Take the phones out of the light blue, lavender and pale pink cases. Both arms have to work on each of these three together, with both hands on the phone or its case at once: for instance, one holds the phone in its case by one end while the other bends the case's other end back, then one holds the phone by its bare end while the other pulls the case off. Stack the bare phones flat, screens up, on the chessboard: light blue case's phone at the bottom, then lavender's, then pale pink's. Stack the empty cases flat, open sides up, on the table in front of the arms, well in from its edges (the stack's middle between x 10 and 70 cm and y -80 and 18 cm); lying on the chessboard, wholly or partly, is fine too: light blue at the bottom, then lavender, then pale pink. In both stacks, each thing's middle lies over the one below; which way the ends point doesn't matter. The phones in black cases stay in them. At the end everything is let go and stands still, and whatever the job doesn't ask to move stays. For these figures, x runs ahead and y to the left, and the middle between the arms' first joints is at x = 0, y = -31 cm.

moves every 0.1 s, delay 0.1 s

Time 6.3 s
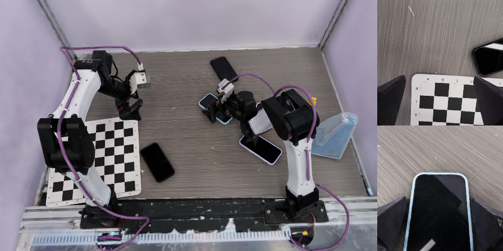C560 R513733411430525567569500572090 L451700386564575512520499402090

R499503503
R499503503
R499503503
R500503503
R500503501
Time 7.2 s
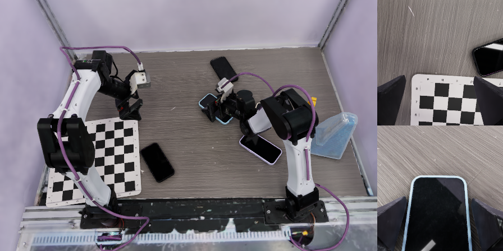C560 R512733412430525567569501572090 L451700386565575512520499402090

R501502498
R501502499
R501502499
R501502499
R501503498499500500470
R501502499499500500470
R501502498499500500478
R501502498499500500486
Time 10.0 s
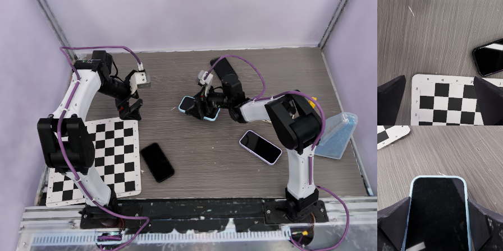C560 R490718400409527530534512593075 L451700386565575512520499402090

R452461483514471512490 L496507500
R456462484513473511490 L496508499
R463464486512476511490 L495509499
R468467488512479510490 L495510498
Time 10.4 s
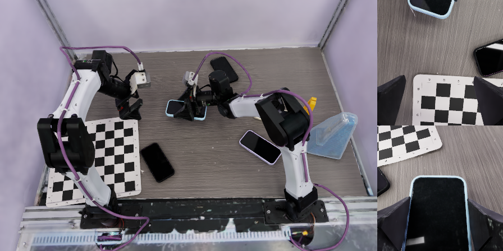C560 R477715395403522508511512599075 L451700386565575513519500402090

R473469490512482510490 L495510498
R476470492511484510490 L495510497
R479471493511486510490 L495511497
R480471495511487510490 L495510497
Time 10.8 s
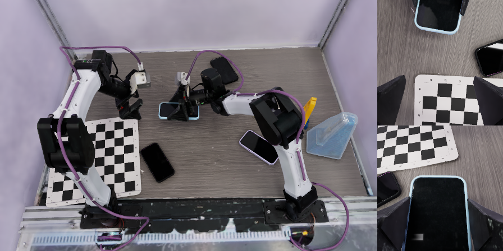C560 R471714392402519496498513599075 L451700387565575513519501402090

R485472497512490509490 L495511496
R485471497512490509490 L495509497
R485471497512490509490 L496507498
R486471499512491509490 L498503500
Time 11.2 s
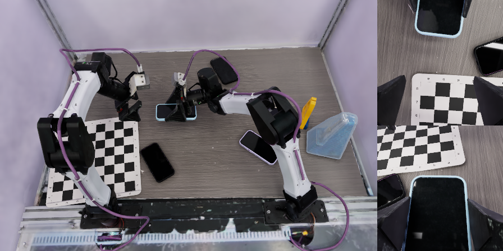C560 R469713390402518490493514599075 L450702386565575512519499402090

R485472498512491509490
R485473497511491509490
R486474498511491509490
R488474499512492509490
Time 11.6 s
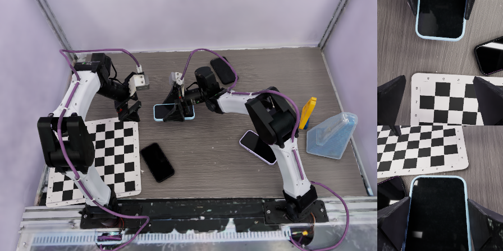C560 R467713390402517487489514598075 L449703386565575512519499402090

R490474500512493509490
R492474501512494509490
R491473501512495509490
R491473502512495509490
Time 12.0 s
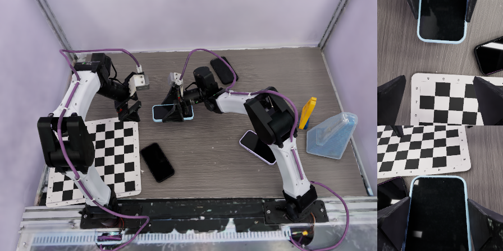C560 R466713389403517485487514598075 L450703386565575512519499402090

R492475502511495508490
R493479502510497507490
R496486502507498505490
R499493501504500503490
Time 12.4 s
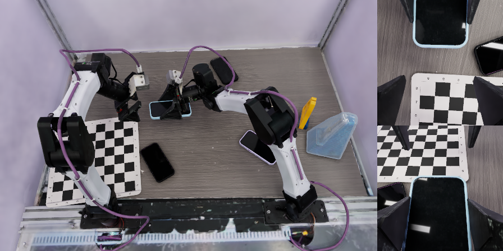C560 R464708389403513481482506598075 L450703386565575512519499402090

R500496501
hold
hold
R501502500
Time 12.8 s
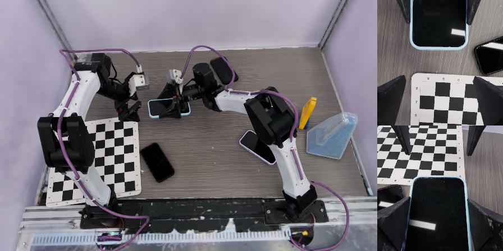C560 R464706389402511481481502598075 L450703386565575512519499402090

R501502500
R501502500
R501502500
R501502500
R501502500
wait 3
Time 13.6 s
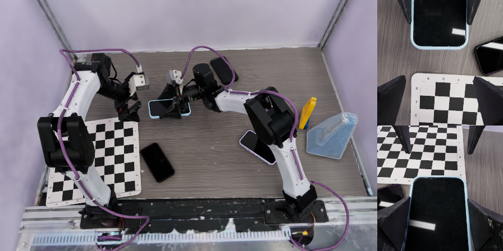C560 R464707389402511481481502598075 L450703386565575512519499402090

hold
hold
hold
hold
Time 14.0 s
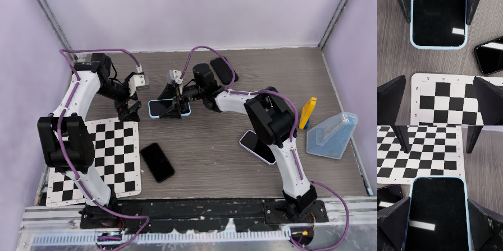C560 R464707390402511482482502598075 L450703386565575512519499402090

L502501500
L504503501
L508506502
L511509503500501500500
L515510504
L519511505
L523510505
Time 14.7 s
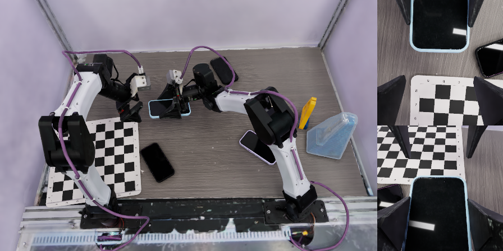C560 R464707390402511482482503598075 L451705386565575512520498402090

L525508507
L525506507
L525505507
L518505506
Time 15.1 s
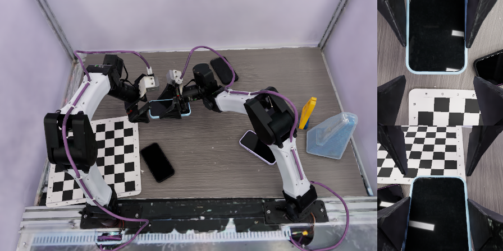C560 R464707390402511482482503598075 L458707387566575510518497402090

L513505506
L506505505
L504504504
L502504503501500503471
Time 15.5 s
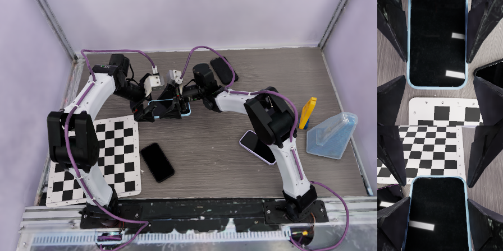C560 R464707389402511482482503598075 L462707388567574510519497402090

L502503502501500503471
L501503502501500503479
L501502501501500502487
L500502501501500502487
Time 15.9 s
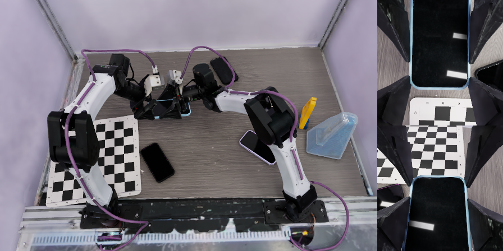C560 R464707389402511482482503598075 L462707388566574511519498402075

L500502501501500501487
R501498501500500502507 L500503501502500496490
R501498501500500504500 L499504501503500490490
R501496501500500506500 L499505501505500482490
R500491504501500509500 L499502503507501476490
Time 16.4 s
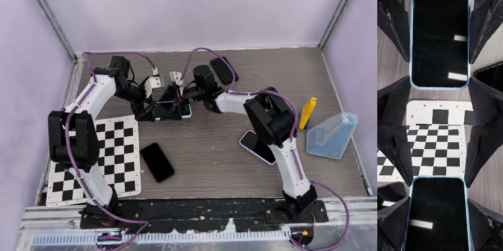C560 R465709388402512482482506598076 L462710387569571510519495402075

R498487506503500512500 L499499505510501473490
R498485507504499514500 L499498507512501472490
R497487506504498514500 L500500507513501472490
R498488505504498514500 L501500508513501472490
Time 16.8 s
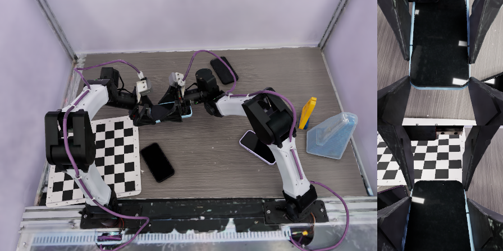C560 R464709388402507482483509598076 L462712386586550513520491402075

R500487505504499513500 L503499508513501475490
R501489505504499512500 L504499508512501477490
R501491505504499509500 L504499508510501483490
R500493504504499508500 L502499508508501487490
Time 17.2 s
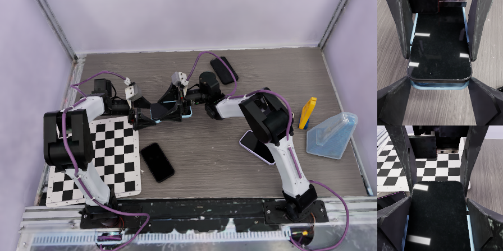C560 R464707388402499482482508598076 L462712387595527517520493402075

R499494504505499506490 L501498507507501492490
R499496503504499505490 L500499505505501495490
R499499502504499504490 L500501503504501497516
R499499501503499503490 L500500502503501498516
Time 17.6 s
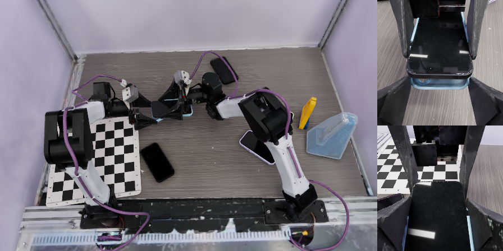C560 R465706389402495483483506598075 L463712388597519518519496402075

R498498501503499502490 L500500501503501498515
R498503502 L500497500502501498500
R499509502 L500497499
R499512502497501497490 L500497499
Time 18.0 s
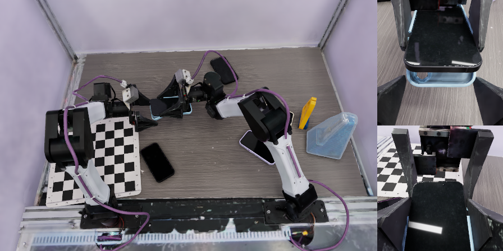C560 R465702389402491480480500598075 L463712388597518518519497402089

R500512502497501497490
R499509501497501497490 L499498500500500501500
R500505501499501497490 L499498500500500503500
R499502501500501495490 L500494501499500509500
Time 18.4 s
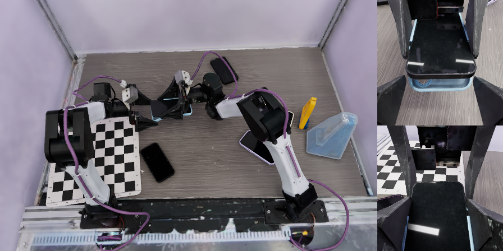C560 R465705389402493480480503598075 L463712388597517517518498402089

R499501501502501493490 L501489502498499516500
R498497500502501492490 L501485505498499521500
R498489500504501493490 L501486502498499522500
R497480500505500494490 L501487498497499521500
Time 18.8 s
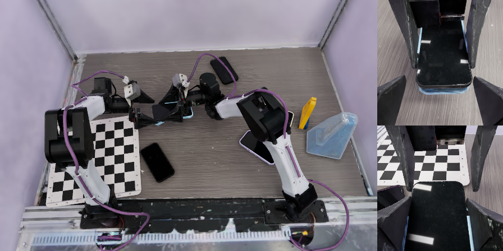C560 R465712389402501481481508598075 L463710390595526517518498402089

R498473500507500496490 L499489497497499519500
R498470500508499497490 L499490497497499519500
R499471499507499497490 L499488498498499519500
R499473498506499498490 L499488498500499517500
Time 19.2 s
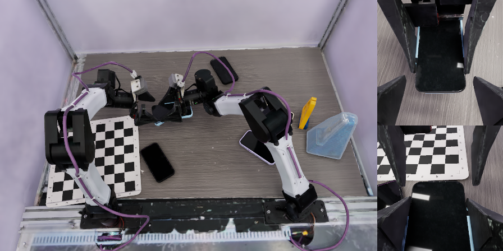C560 R464713390402509482483508598075 L464708389590540515518496402089

R500474497505499500490 L498488498501499514500
R500474497505499502490 L496490499502499510500
R500472497505499503490 L496490501502499507500
R500470498506499504490 L497490502503499506500
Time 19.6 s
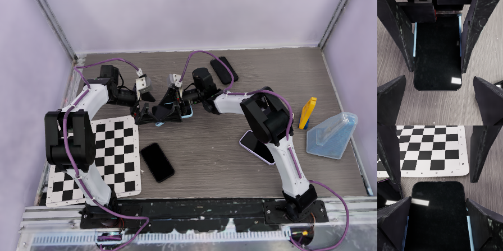C560 R464714390403514482483509598075 L464708388587548513518495402089

R499471498506499504490 L498489502504499505500
R499477498504499503490 L499489502504500504500
R499490498 L500491501503500502500
L501496501
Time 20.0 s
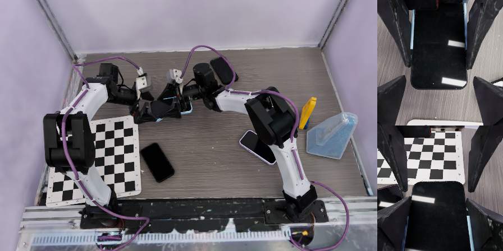C560 R464705390402511483483502598075 L464706389584551515519498402089

R500507500
R500507500 L500503499
R500507500 L501503499
R500507500 L500502499
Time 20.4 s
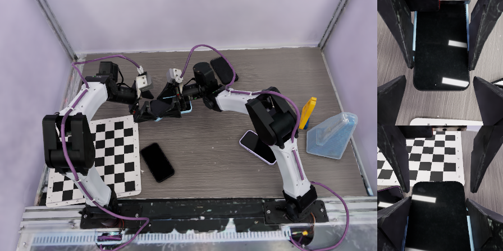C560 R464705390402511482483502598075 L464705389584552516519500402089

R500507500 L500502499
R500507500 L500502499
R500507500 L500502499
R501507500 L500502499
R501507499 L500502499
R501507499 L500502499
R501505500 L500502499
R501502500 L500502499
L501502499
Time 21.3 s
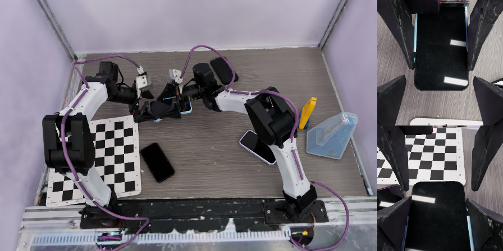C560 R464706389402511482482503598075 L464705389584552516519500402089

L500502499
L500502499
hold
hold
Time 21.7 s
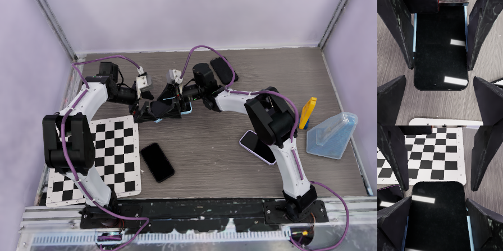C560 R464706389402511482482503598075 L464705389584552515519499402089

hold
L502501500
L503503499
L503503499500500500472
L503503500500500500472
L503500501501500500479
L503499501501500500490
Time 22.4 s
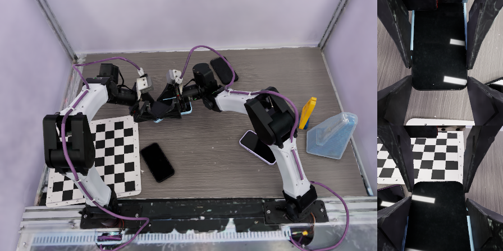C560 R464706389402511481482503598075 L463707388584552515519498402071

L503498501500500500490
L503497502500500501490
L503493502500500505490
L503488502499500509490
L502484503499500512490
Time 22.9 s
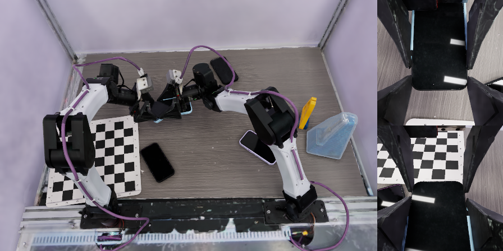C560 R464706389402511481482504598075 L464707388583553515519498402072

L502482503499500512490
L502482502499500511490
L502483502499500509490
R500502500 L501483502499500508490
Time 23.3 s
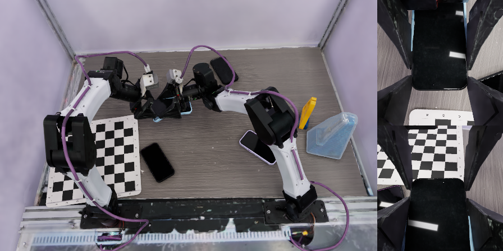C560 R464706389402511481481502598075 L464704388577563514519499402072

R500502500 L501483502499500508490
R500502500 L500485502499500508490
R501502500 L500487502500500505490
R501502500 L499489502500500503490
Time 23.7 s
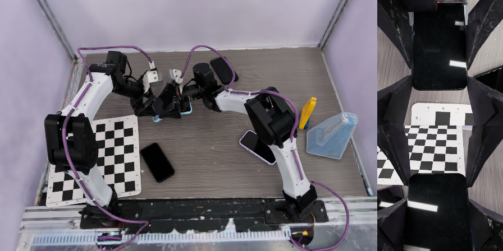C560 R464706389402511481481502598075 L464702388572569512519498402072

R500502500 L499490501
R500502500 L499490502
L500491502
L500490503
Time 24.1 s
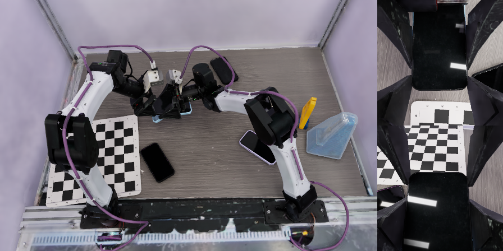C560 R463706389402511481481503598075 L464701388571570512519497402072

L500491503
L501492504
R501501502 L502493504503500499490
R501501502 L502494504503500499490
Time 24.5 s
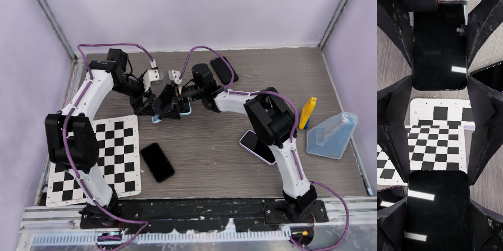C560 R463706388403511481481503598075 L463701388569571511519497402072

R501501501 L502495503503500499490
L502495503
L502495503
L502495502
L502496502
L501496502
L501496502
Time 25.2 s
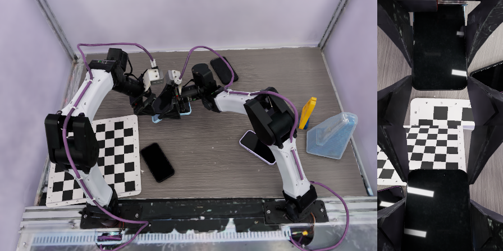C560 R463706389402511481481502598075 L463700388569571511519497402072

L501496502
L501496502
L501496502
L501497501
L501497501
L500497501
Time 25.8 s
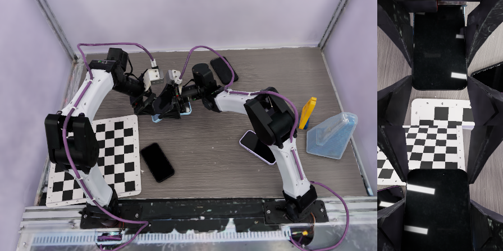C560 R463706389402511482482502598075 L464700388570571512519498402072

hold
hold
hold
R501501499500499500506
hold
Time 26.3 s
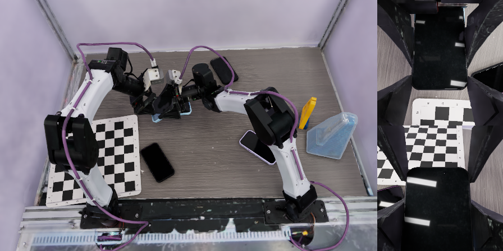C560 R463706389402511482482502598075 L464699388570571512519498402072

hold
hold
hold
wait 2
R503500499499499500508 L498501499
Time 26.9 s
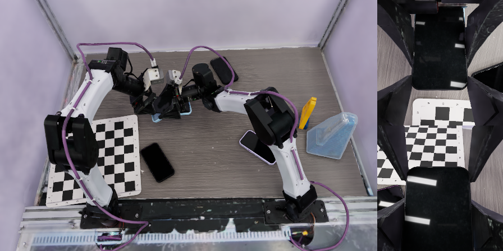C560 R463706389402511482482502598075 L464699388570571512519499402072

R505500500 L495501499
R507500500 L493501498
R509499501 L491502497
R509499500 L488503496
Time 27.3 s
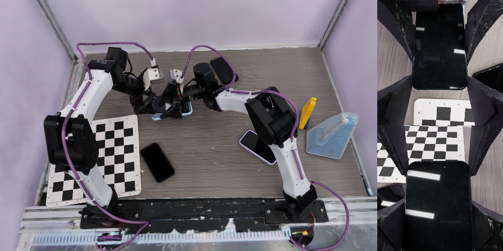C560 R465707390402512481482504598075 L464699389570570513519500402072

R510498499 L486504494
R512498498 L482504493497500499490
R513496498 L479503491496500499490
R517493498503499502500 L475500489496500496490
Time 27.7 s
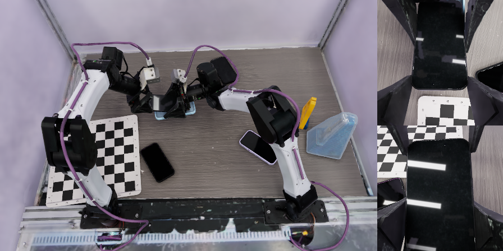C560 R468709391402513482483506598075 L461697389571568515518503402072

R519490499504498503500 L472499488496500496490
R524487500506501504500 L466501484495498495490
R528486502507503504500 L462504482495496494490
R533488503507510504500 L459512476495490494490
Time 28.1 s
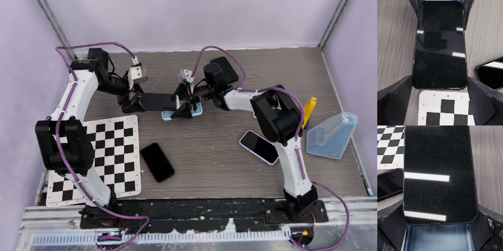C560 R475712391402514484485511598075 L454693389576562518520504402072

R535487507510516504500 L462522467494486493490
R535485512512522504504 L468532459492484492490
R535483518513527504500 L470533462493482491490
R535482523514530504500 L469532468494480491490
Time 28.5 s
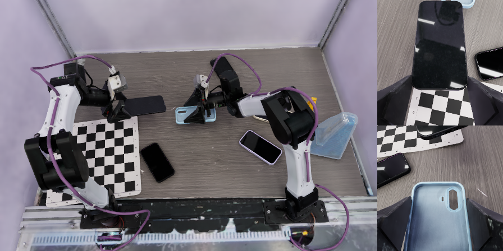C560 R488716390401517497499514599075 L441695382576557532534507406072

R536483525514531504500 L469533470494479490490
R536483526513531504500 L469533470494479490490
R535482527513531503500 L470533469494479489490
R530481526513527503500 L471533468495479488490
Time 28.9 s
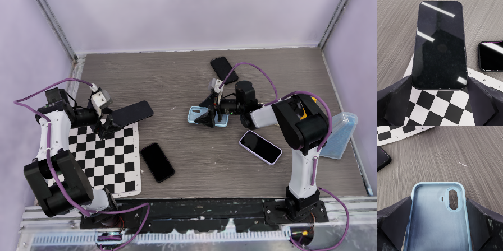C560 R500719392405520523526512596075 L430701374570551550554509416072

R526481524513524504500 L472534468495479488490
R517484521513517504500 L473534467496479487490
R511488518512513504500 L474533467496480487490
R504489515512508504500 L477532468497482487490
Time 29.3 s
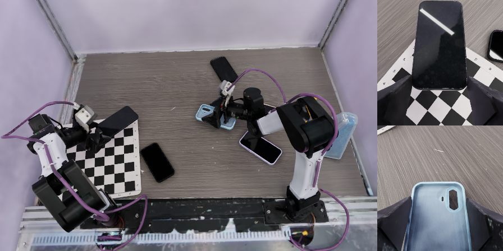C560 R508721394411521541543509590075 L418706367558544568573508432072

R501492513511506504500 L480531470498483488490
R500497511509504504500 L488529473498487488490
R500502509508504503500 L494528476498490488490
R500502508507503503500 L502527482497494489490
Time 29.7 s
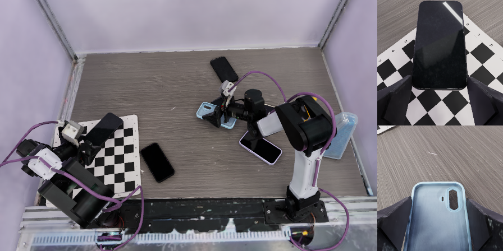C560 R509721396412519545546506588075 L407712360545539580585508448072

R500500507508503503500 L509530486496497488490
R500498508508503503500 L514532489495499487490
R500498507508503503500 L514531490494500487490
R500495507507503503500 L513528490494500488490
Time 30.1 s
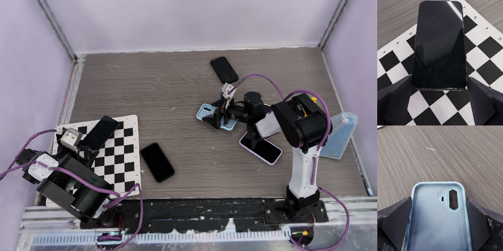C560 R509724396413518545547506588075 L405716359542537583587510451072

R500493507507503503500 L513526490493500488490
R500492507507503503500 L515523490493499488490
R500492507507503502500 L516523489493499487490
R500492507507503502500 L516524489493499487490
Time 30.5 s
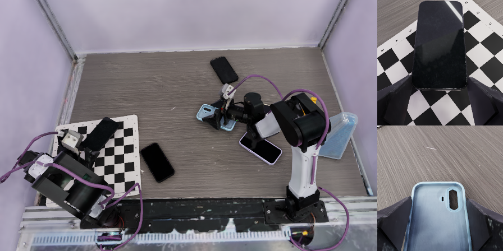C560 R509725396413518545547506588075 L404719359542536583586512451072

R500493506506502502500 L516524489492499486490
R499492505506501502500 L517524489492499486490
R499492504505501502500 L517522488492499486490
R499493503504500502500 L517520488492499486490
